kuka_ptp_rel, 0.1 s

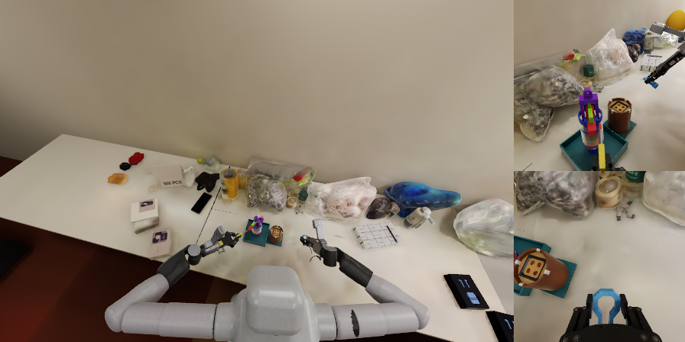R joints 18 82 -41 -128 108 21 -39, 407 -237 142, 61 19 -77, 8 -98 -18, 38. L joints -43 86 76 -118 -61 -7 -19, 394 157 200, 52 -76 -39, -84 -55 -4, 9. Camera -42 72 1269, 65 -1 -76, 0 -100 2

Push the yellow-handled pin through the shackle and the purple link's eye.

R: PTP_REL {A1 -0.53, A2 -0.46, A3 -0.38, A4 -0.85, A5 -3.00, A6 -2.35, A7 1.24}
R: GRIP(26.7)
L: PTP_REL {A1 -1.06, A2 -1.76, A3 -0.97, A4 -0.48, A5 -2.12, A6 2.84, A7 2.20}
L: GRIP(0.0)
